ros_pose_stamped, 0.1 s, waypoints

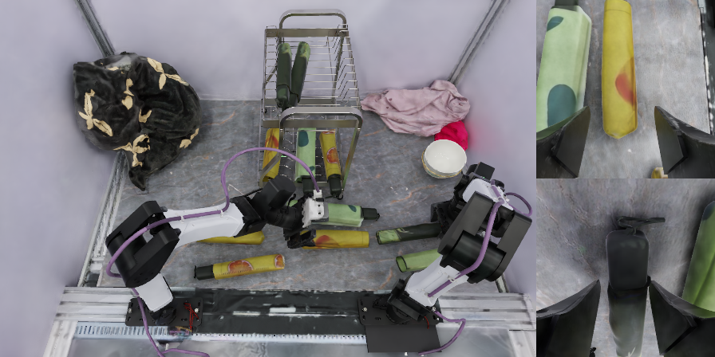R 228 -473 24, 2 -23 -97, -99 -11 1, 50. L 193 -89 96, -2 -84 -54, -100 2 0, 66. Camera -158 12 962, 51 2 -86, 0 -100 -2
right_pose: {position: {x: 0.2277, y: -0.4734, z: 0.0235}, orientation: {x: 0.739, y: -0.663, z: 0.086, w: 0.081}}
right_gripper: {position: 0.0497}
left_pose: {position: {x: 0.1930, y: -0.0890, z: 0.0959}, orientation: {x: 0.616, y: -0.626, z: 0.334, w: 0.342}}
left_gripper: {position: 0.0655}

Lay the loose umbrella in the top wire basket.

right_pose: {position: {x: 0.2246, y: -0.4744, z: 0.0156}, orientation: {x: 0.744, y: -0.658, z: 0.082, w: 0.082}}
left_pose: {position: {x: 0.1930, y: -0.0890, z: 0.0959}, orientation: {x: 0.621, y: -0.622, z: 0.334, w: 0.340}}
left_gripper: {position: 0.0660}
